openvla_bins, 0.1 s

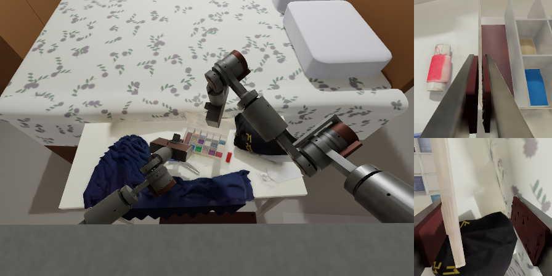R 53 -100 832, 11 19 98, 27 -95 15, 47. L -119 18 902, 20 -23 95, 96 24 -15, 2. Base. Head 0 60. Camera 827, 0 -51 -86

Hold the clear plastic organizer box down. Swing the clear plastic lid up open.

130 124 131 124 127 129 140 128 128 128 128 128 128 0 128 128 128 128 128
